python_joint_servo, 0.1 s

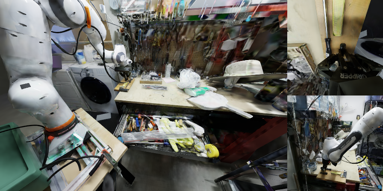R joints -4 23 18 -117 -8 149 -8, 619 160 37, 14 9 -99, -44 90 2, 21. Camera 30 -523 442, 64 49 -59, 59 -81 -2
arm.servo_j([-0.074, 0.394, 0.317, -2.041, -0.142, 2.606, -0.145])
arm.gripper.move(0.021)

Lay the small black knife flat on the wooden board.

arm.servo_j([-0.061, 0.383, 0.302, -2.045, -0.172, 2.591, -0.109])
arm.gripper.move(0.000)
